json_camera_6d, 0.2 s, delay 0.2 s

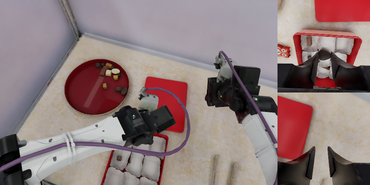R 279 16 682, -5 -22 97, 100 -7 3, 32. L 9 151 642, 7 7 99, 98 19 -8, 31. Camera 750, 0 -46 -89
{"right": {"position": [0.279, 0.016, 0.682], "rotation": [-0.062, -0.973, -0.224, 0.997, -0.071, 0.034], "gripper": 0.032}, "left": {"position": [0.009, 0.151, 0.642], "rotation": [0.193, -0.979, 0.060, 0.979, 0.188, -0.084], "gripper": 0.031}}

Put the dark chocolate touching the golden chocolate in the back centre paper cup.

{"right": {"position": [0.279, 0.016, 0.682], "rotation": [-0.063, -0.972, -0.224, 0.997, -0.073, 0.034], "gripper": 0.032}, "left": {"position": [0.008, 0.176, 0.668], "rotation": [0.199, -0.979, 0.031, 0.976, 0.196, -0.092], "gripper": 0.000}}
